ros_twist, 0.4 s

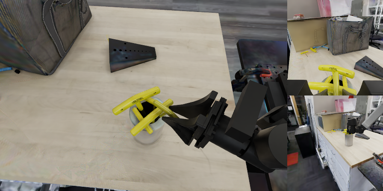R 431 134 209, 87 -48 -9, -49 -87 -7, 29. Camera 483 277 574, 3 -46 -89, -100 -7 1

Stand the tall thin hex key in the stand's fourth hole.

twist: {linear: {x: 0.000, y: 0.000, z: -0.002}, angular: {x: 0.00, y: 0.00, z: 0.00}}
gripper: {position: 0.028}
